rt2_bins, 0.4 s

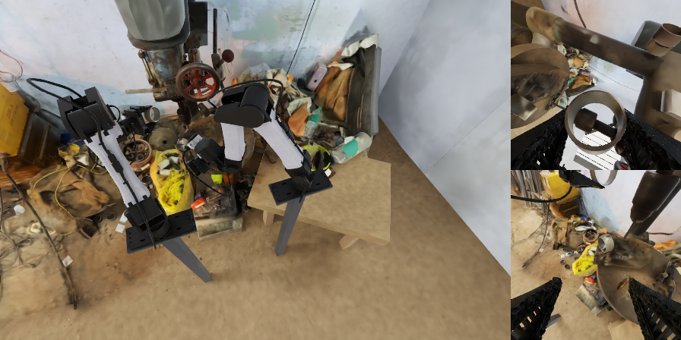R 278 75 447, 73 43 -53, 55 -83 8, 92. L 492 202 514, 60 -76 -27, 41 0 91, 63. Camera -341 49 1240, 51 -18 -84, -33 -94 0

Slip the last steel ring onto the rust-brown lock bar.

0 134 130 125 95 118 146 3 166 143 146 129 102 155 196
